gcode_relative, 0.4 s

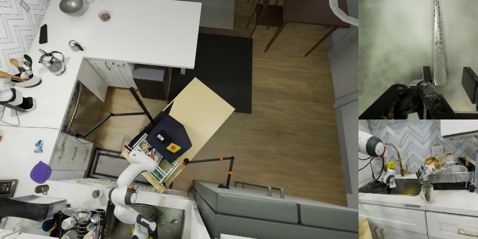R 374 470 -167, -28 25 -93, 66 75 0, 39. Camera -145 292 1781, -21 -19 -96, -68 74 0

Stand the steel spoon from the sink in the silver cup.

G91 G1 X-17.1 Y11.5 Z-8.0 A0.5 B-2.4 C0.9 S39.0
